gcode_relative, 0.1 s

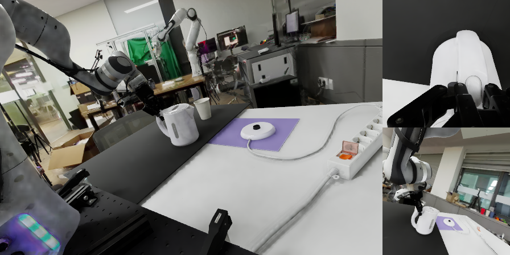R 577 273 143, 7 -41 -91, 99 17 0, 19. Camera 15 -420 379, 67 65 -35, 59 -76 -28

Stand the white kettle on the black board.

G91 G1 X0.0 Y0.0 Z-0.4 A0.0 B0.0 C0.0 S0.0
